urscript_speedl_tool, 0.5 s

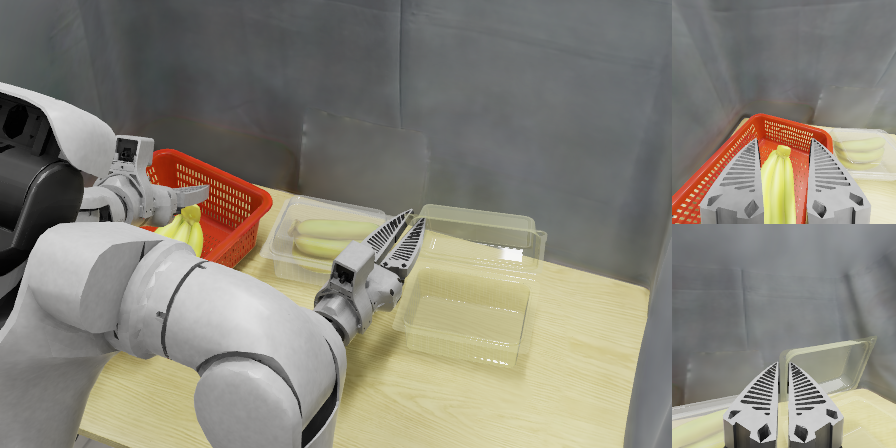R 120 884 945, 55 -8 83, 84 2 -55, 15. L -258 876 1018, 18 54 82, 98 0 -22, 90. Camera 1062, 0 68 73, 100 0 0

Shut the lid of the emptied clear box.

speedl(in_tool([-0.001, 0.001, 0.000, 0.00, 0.00, 0.00]), a=5) # right
rq_move(175) # right
speedl(in_tool([0.001, 0.001, 0.000, -0.01, 0.00, 0.00]), a=5) # left
rq_move(64) # left
